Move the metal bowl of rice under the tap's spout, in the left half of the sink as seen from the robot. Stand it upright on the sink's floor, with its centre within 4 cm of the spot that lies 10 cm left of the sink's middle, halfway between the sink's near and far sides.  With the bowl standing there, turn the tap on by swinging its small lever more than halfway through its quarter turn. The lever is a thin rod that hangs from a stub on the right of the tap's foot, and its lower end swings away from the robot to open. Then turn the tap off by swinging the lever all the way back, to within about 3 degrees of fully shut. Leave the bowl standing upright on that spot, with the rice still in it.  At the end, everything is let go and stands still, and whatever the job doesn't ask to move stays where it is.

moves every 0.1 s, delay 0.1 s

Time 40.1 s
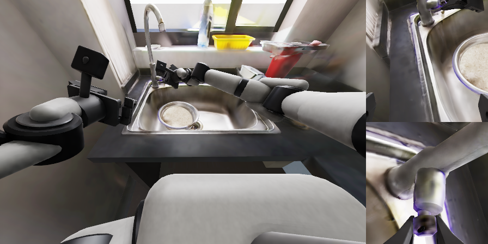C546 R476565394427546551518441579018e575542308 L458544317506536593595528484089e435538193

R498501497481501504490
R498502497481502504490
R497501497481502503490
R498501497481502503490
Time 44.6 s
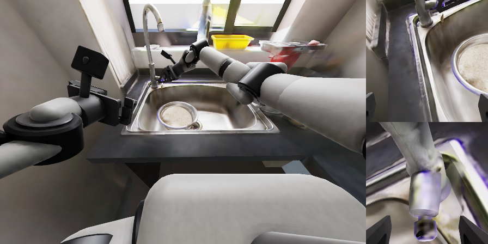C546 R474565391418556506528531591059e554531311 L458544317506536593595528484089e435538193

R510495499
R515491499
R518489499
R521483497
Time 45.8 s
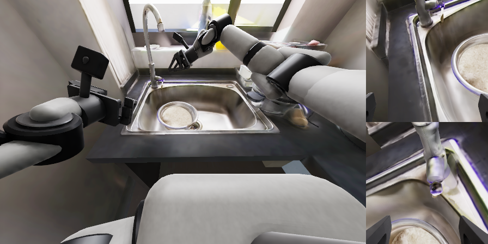C546 R489548388418557506528531591059e569526309 L458544317506536593595528484089e435538193

hold
hold
hold
hold
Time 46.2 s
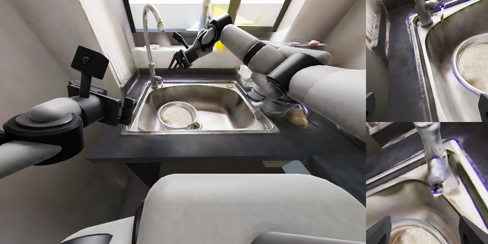C546 R489548388418557506528531591059e569526309 L458544317506536593595528484089e435538193

hold
hold
hold
hold
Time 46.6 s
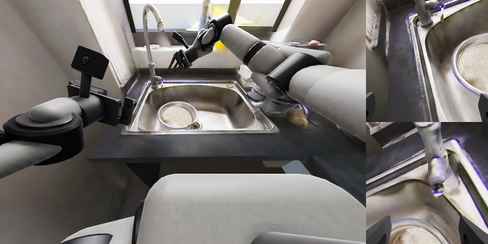C546 R489548387418557506528531591059e569526309 L458544317506536593595528484089e435538193

hold
hold
hold
hold
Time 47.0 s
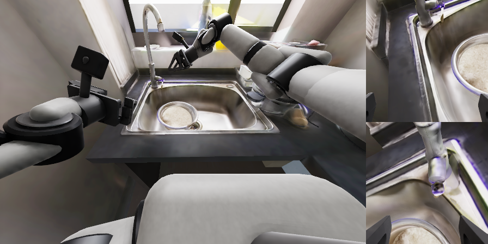C546 R489548387418557506528531591059e569526309 L458544317506536593595528484089e435538193

done
